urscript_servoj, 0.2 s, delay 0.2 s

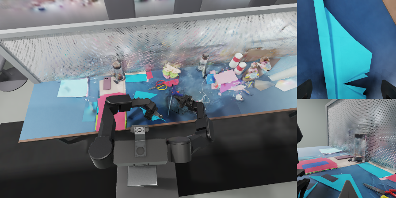R joints -27 39 16 -56 -14 72 -45, 474 -274 161, 41 88 25, 91 -42 0, 0. L joints 70 -1 -105 70 53 -45 -60, 381 -68 25, 1 1 -100, -83 56 0, 79. Camera -165 -48 1314, 48 0 -88, -4 -100 -2
servoj([-0.4666, 0.6771, 0.2878, -0.9841, -0.2409, 1.2526, -0.7784]) # right
rq_move(255) # right
servoj([1.2290, -0.0125, -1.8373, 1.2235, 0.9260, -0.7867, -1.0558]) # left
rq_move(53) # left

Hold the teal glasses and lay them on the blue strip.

servoj([1.2071, -0.0051, -1.8345, 1.2008, 0.9092, -0.7790, -1.0332]) # left
rq_move(52) # left
